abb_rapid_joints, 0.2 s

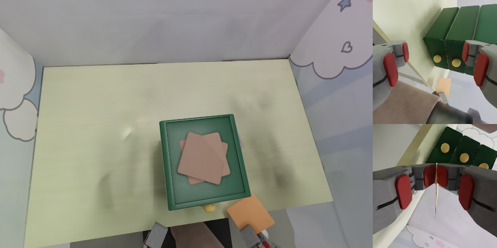R joints -153 117 -64 74 113 -88 -104, 112 -119 61, 84 51 -15, -9 42 90, 9. L joints -94 -93 -74 -92 27 147 121, 139 136 91, 75 -50 -44, 36 -24 90, 106. Camera 285 102 629, 26 -14 -95, -11 -99 12
T_ROB_R: MoveAbsJ [-152.5,117.2,-64.5,73.8,113.3,-87.7,-103.5], vmax, fine, tool0;
T_ROB_R: g_MoveTo 9.2;
T_ROB_L: MoveAbsJ [-94.0,-93.5,-73.7,-92.3,27.5,147.1,121.4], vmax, fine, tool0;
T_ROB_L: g_MoveTo 106.0;

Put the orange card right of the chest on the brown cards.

T_ROB_R: MoveAbsJ [-154.5,118.7,-63.3,81.1,109.8,-88.2,-114.4], vmax, fine, tool0;
T_ROB_R: g_MoveTo 8.6;
T_ROB_L: MoveAbsJ [-93.8,-93.5,-73.7,-92.3,27.6,146.8,121.3], vmax, fine, tool0;
T_ROB_L: g_MoveTo 105.8;
